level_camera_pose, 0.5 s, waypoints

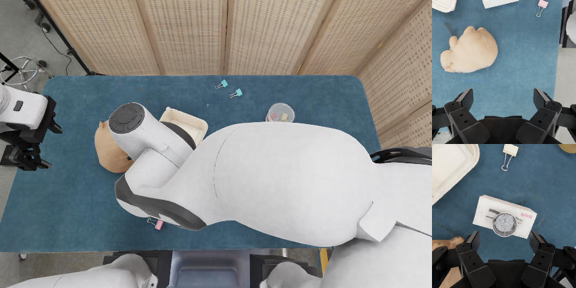R -161 704 203, 0 100 -1, 47 0 -88, 72. L -400 541 210, 0 100 -4, -2 -4 -100, 85. Camera 846, 1 93 38, 100 -1 0
R460676301500600499547500412072 L400635302500600496498496400085

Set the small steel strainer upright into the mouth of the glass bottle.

R460686301500600500552500415072
